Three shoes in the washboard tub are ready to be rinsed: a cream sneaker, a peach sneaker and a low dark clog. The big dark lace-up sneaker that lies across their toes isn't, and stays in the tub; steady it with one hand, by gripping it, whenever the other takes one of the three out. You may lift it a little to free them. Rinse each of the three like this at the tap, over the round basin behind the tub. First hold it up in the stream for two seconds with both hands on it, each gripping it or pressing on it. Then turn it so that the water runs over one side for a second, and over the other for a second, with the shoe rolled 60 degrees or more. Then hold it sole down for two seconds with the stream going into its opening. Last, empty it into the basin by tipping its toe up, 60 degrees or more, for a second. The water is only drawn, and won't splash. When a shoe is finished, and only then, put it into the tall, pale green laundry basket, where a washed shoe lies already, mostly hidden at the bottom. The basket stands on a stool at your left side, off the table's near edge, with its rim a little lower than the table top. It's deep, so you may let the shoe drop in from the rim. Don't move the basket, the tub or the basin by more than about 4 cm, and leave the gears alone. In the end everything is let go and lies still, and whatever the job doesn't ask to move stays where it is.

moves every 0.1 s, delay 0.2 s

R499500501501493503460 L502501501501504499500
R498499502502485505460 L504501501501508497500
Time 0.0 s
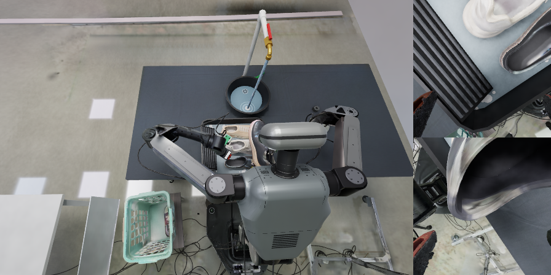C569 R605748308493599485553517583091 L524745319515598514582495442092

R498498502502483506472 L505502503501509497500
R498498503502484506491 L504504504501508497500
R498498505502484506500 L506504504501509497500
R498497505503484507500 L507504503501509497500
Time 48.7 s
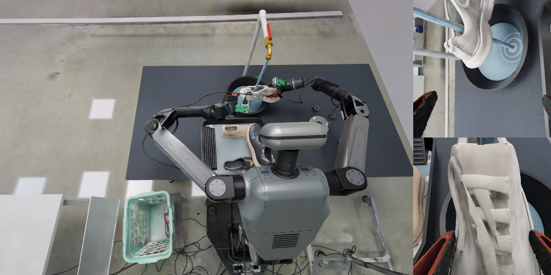C569 R596738413421561513509492599060 L545717381548564560498569428091

hold
hold
hold
hold
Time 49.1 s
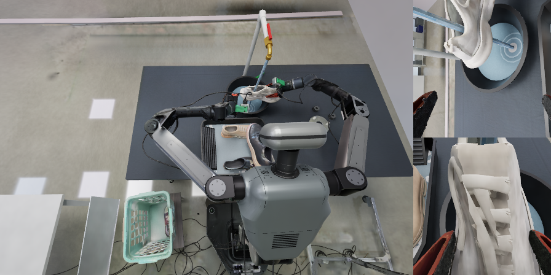C569 R596738413421561513509492599060 L545717381548564560498569428091

hold
hold
hold
hold
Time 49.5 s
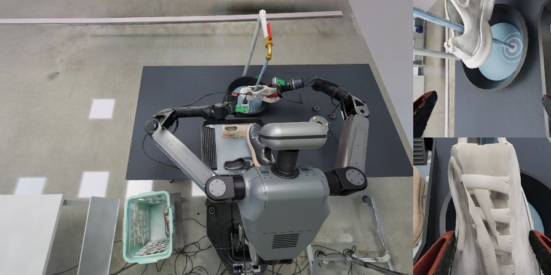C569 R596738413421561513509492599060 L545717381548564560498569428091

R499500501502499499490
R496502503508495496490
R493503506516489491490
R488503509523483487490
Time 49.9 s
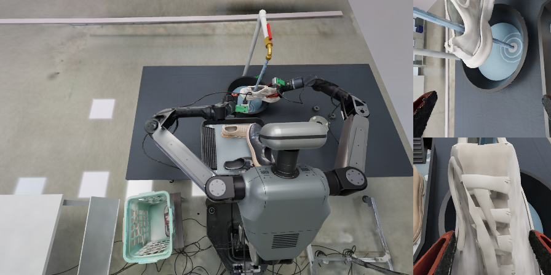C569 R596738414422562513508489599060 L545717381548565560498569428091

R482501512529478484490
R479499516533474480490
R478496520535472478490
R477491523537470476490
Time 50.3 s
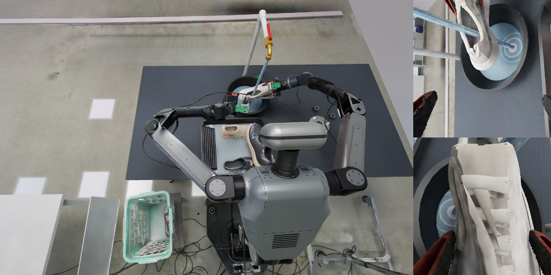C569 R593740418432571518477456587060 L545717381548565560498569428091

R476486526538470475490
R475481527538471475490
R474477526536472475490
R474474524533474475490
